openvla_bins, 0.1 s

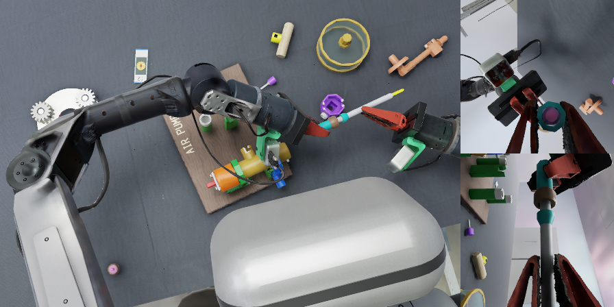R 250 -78 903, -95 -31 4, 2 -18 -98, 9. L 162 -46 895, 85 24 47, -32 -49 81, 16. Camera 1037, 0 -17 -98

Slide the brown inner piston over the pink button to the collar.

128 128 128 128 128 128 0 129 128 128 128 128 128 0
